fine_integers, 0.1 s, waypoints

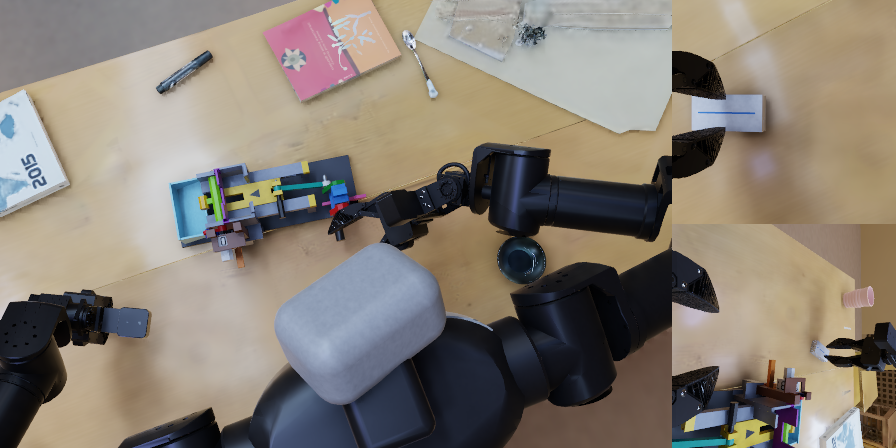R 244 -36 159, 0 80 -61, 100 0 0, 55. L 283 409 42, -2 0 -100, -90 45 1, 28. Camera 96 24 1403, 15 -6 -99, -35 -94 0
24448,-3647,15899,-16716,-16681,-8252,5479,28288,40893,4153,16472,-26603,-131,2770

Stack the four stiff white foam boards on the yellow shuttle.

24431,-3682,15876,-16634,-16741,-8334,5474,28291,40942,3614,16301,-26784,-271,5842
